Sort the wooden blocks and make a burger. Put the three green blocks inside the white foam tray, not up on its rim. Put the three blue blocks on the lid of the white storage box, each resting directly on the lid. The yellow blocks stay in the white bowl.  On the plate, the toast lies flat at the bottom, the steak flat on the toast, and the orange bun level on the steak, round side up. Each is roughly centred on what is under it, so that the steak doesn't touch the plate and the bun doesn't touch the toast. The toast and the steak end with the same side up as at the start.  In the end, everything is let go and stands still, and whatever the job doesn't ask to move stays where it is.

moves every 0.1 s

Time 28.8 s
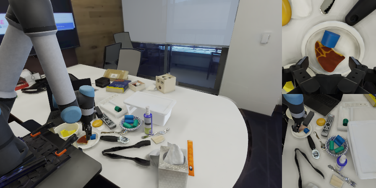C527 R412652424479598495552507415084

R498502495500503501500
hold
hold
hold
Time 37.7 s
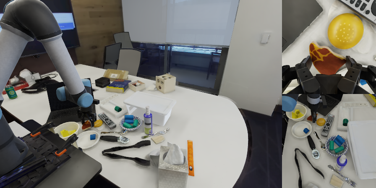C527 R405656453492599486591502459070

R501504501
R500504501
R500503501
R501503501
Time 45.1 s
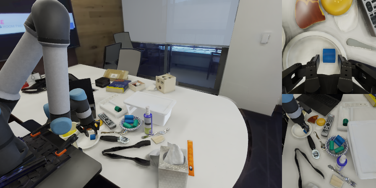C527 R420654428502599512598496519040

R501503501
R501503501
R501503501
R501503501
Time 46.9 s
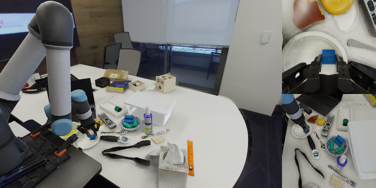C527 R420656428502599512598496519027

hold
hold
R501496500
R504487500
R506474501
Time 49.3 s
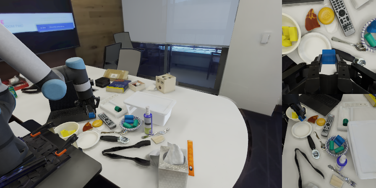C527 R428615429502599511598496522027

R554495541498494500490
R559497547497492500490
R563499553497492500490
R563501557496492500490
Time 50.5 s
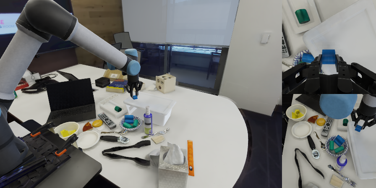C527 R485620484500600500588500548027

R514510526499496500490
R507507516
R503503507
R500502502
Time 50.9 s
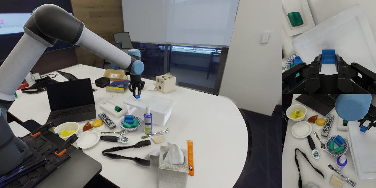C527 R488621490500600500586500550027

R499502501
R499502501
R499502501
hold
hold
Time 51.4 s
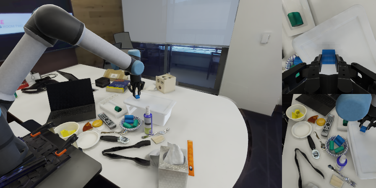C527 R488622490500600500586500551027

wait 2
R500501500
R500502500
R500503500499500500490
R500504499
R500504499
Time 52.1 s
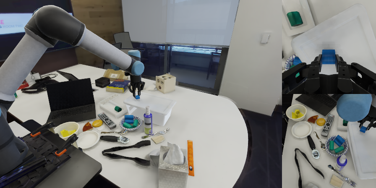C527 R488623490500600499586500551027

R499503499
R499503499
R499503499
R500504499
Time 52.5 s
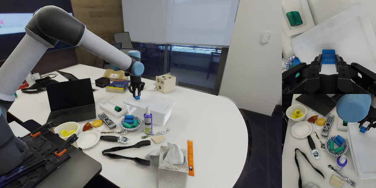C527 R488624490500600499586500551027

R500504499
R499504499
R499504499
R499504499
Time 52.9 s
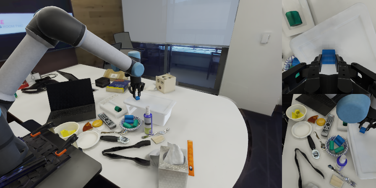C527 R488624490500600499586500551027

R500504499
R500503498
R499502498
hold
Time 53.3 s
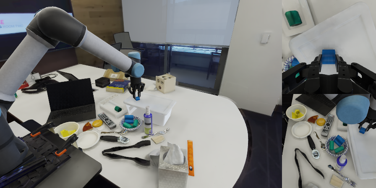C527 R488625490500600499586500551027

hold
hold
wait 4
R501499500500500499514
R501499500500500499511
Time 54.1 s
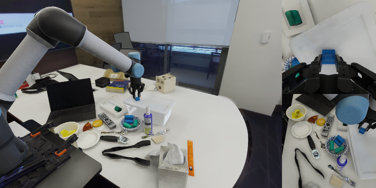C527 R488626489500600499586500551030

R501498500500500500511
R500498501500500500506
hold
hold
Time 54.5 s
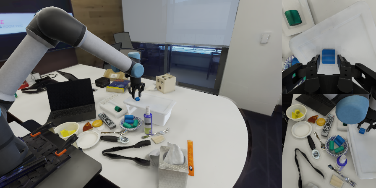C527 R488625490501600499586500551038

hold
hold
R500491500
R500474500
R500467500
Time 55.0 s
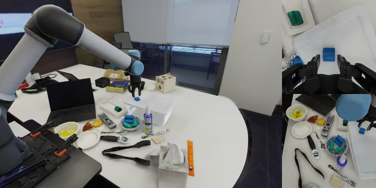C527 R488620489500600498586500551038

R500478501
R500493501
hold
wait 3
R500500499500503500500
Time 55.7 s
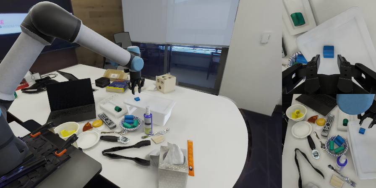C527 R488617490501600499586500550038

R499499497500507499500
R499499494500511498500
R499498492500514498500
R499498491500517498500
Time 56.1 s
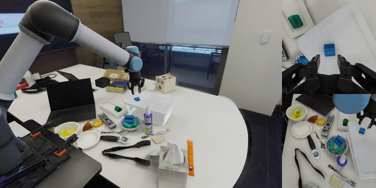C527 R487616488502600498593498538038

R498497489500520497500
R498497487500523496500
R498496485500525496500
R497496485501526496500
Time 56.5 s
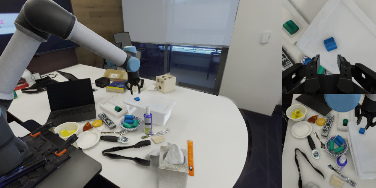C527 R486615484506600497599495514038

R497496484502527496500
R496496483502529496500
R497496482502530495500
R496495482502531495500
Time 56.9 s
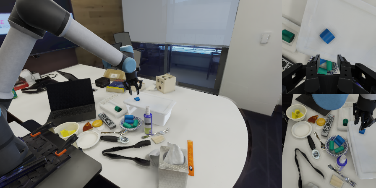C527 R485613478511599496596488474038

R496495482503530495500
R496495482503530495500
R496496482503529495500
R496496482504529495500
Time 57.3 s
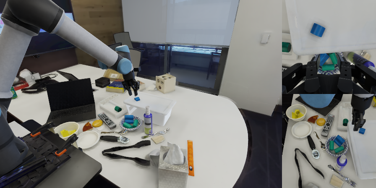C527 R483612472516599495578484440038

R495496482504528495500
R495496483504526495500
R495497485504524496500
R496497486504522496500
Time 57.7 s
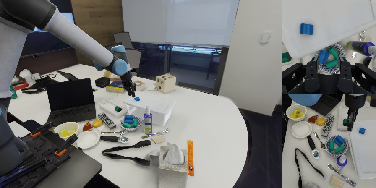C527 R481610467520598494554484417038

R496498487503519496500
R497497488503516497500
R497498491502513498500
R498499493502510498500
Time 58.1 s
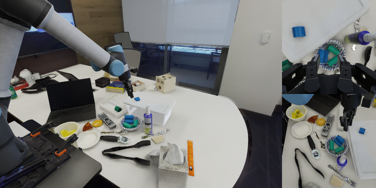C527 R480609464522597494536486408038

R499500495501506499500
R499500497
hold
hold
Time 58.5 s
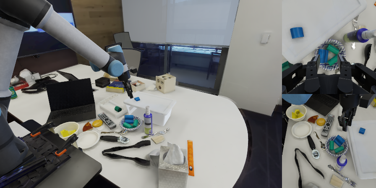C527 R479609463523597494533486407038

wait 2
R494519501500502499500
R478560504500506499500
R462595503501509499500
R461589500500508500500
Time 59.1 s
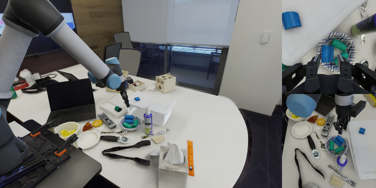C527 R471630464524597493525487404038

R477549498500504500500
R492515499
R498503499
R498503499
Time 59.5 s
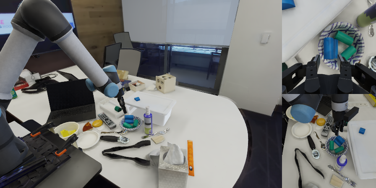C527 R468638464524597492523486404038

R498502499
R499502499
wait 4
R502503499503501506500
R505506498507501512500
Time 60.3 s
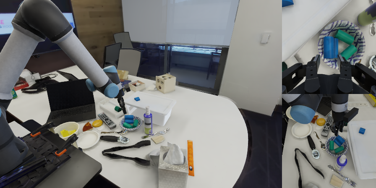C527 R468639464520598494523489403038

R505505498506501511500
R505505499505501508500
R504506499503501506500
R504506499504501507500
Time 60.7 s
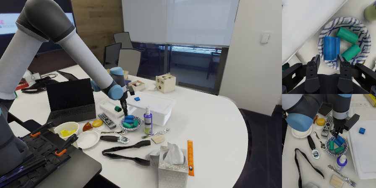C527 R469641463508600500523498403038

R503506500502501504500
R503506500
R503507500
R503506500
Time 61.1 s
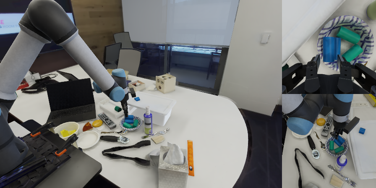C527 R469643463506600501522500402038

R503505501
R502504501
R502504500
R502504500
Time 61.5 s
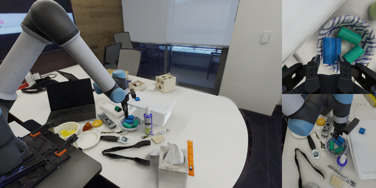C527 R469645463506600501522500402038

R502504500
R501503501
R502503501
R502502501
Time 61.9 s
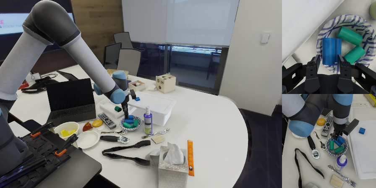C527 R470646463506600501522500402038

R502502500
R502502500
R502503500
R501503501
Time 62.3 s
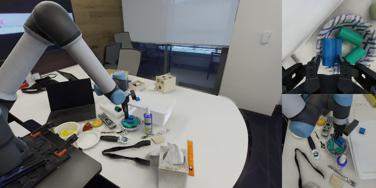C527 R470648463506600501522500402038

R501503501
R502502501
R502502500
R502502501
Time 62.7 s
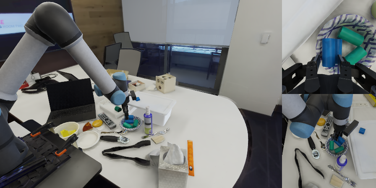C527 R470648463506600501522500402038

R502502500
hold
hold
hold
hold
